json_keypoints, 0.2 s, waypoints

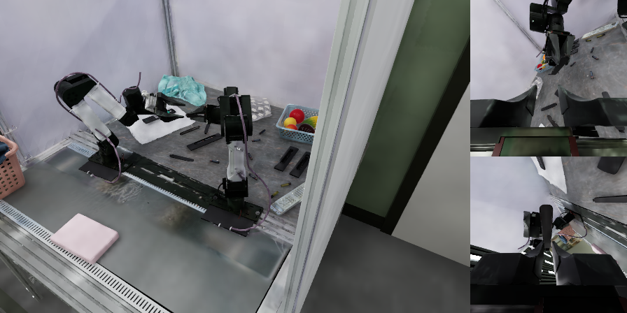R 223 -6 201, 3 92 -40, -59 -31 -75, 16. L 241 74 199, 26 -96 13, -71 -28 -64, 50. Camera -712 -644 902, 70 33 -64, 43 -90 0
{"right": {"points": [218.7, -115.6, 249.1, 233.2, -0.1, 214.8, 212.0, -11.2, 187.6]}, "left": {"points": [209.6, 189.0, 184.0, 216.3, 64.4, 176.7, 266.2, 84.1, 221.9]}}

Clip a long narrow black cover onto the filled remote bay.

{"right": {"points": [217.6, -128.3, 263.8, 223.1, -9.9, 242.7, 211.4, -13.8, 227.0]}, "left": {"points": [220.8, 166.7, 200.4, 210.5, 42.5, 192.0, 254.5, 54.8, 244.7]}}
